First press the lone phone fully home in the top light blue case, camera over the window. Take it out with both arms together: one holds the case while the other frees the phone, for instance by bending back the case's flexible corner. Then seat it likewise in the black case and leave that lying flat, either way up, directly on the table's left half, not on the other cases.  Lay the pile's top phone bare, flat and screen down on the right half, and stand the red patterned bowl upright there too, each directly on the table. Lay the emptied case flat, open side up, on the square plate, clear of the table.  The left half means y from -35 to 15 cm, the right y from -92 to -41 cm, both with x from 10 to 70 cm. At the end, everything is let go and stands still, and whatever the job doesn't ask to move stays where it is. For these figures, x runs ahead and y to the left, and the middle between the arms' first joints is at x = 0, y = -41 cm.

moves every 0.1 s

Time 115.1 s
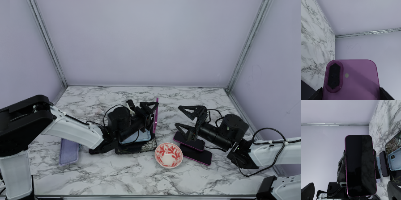C540 R531608355424497564498600502094 L509612372571503571513401492072

R549519500495534496500 L524505521519522536490
R534521498495523495500 L525514520518522538490
R521523501495514494500 L524529519517522540490
R514525502495509494500 L524544519516522542490
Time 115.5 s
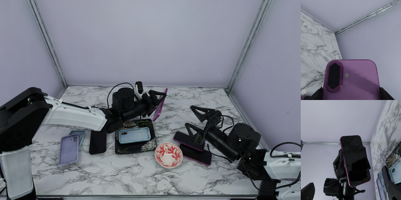C540 R539606354439495579495600503094 L516606380580510559536413466072

R508526503494505493500 L522555520515522543490
R506526502495503493500 L519558520515522543490
R504524501495502493500 L517558520515521542490
R503523500495502494500 L516557520516521541490
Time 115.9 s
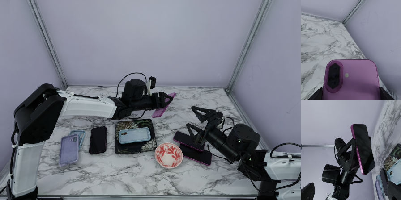C540 R541608354441497581497600502094 L523615388583530548555437445072

R503521500496501494500 L515560520515521541490
R501515500497500496500 L513564520515522542490
R500508500498500498500 L511572520514521542490
L508578519513521542490
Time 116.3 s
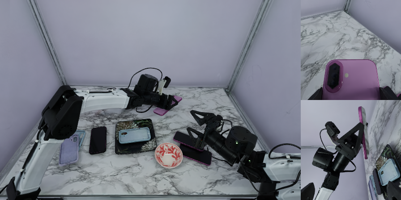C540 R541613354442502581502600498094 L530623395579545542558465427072

L507579518512519539490
R500498500 L507578518511517537490
R500497500 L505568515509512528490
R500497500 L504558512507508519490
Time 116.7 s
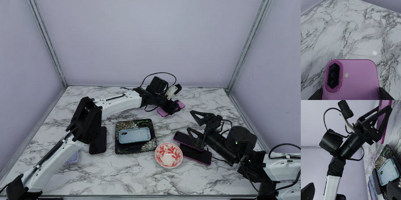C540 R541613354442503581502600498094 L537637404572558538551494414072

R500497500 L497553504502504513490
R500498500 L497546501500501507490
R500497500 L496540500498500505490
R500497500 L496538499498499504490
